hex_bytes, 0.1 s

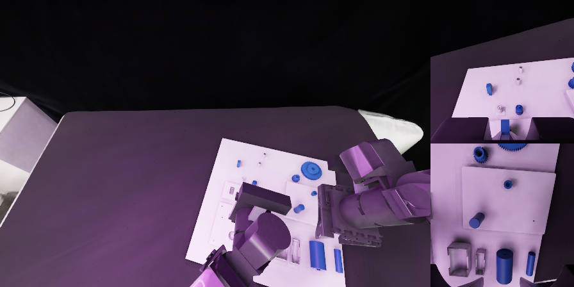R 253 449 41, 0 100 8, 98 2 -19, 48. L 81 493 147, 19 40 90, 96 13 -26, 9. Camera 547, 0 84 54, 100 0 0

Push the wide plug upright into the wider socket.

7D98088177FF7EB8125A67EA8018058027F780EFFF
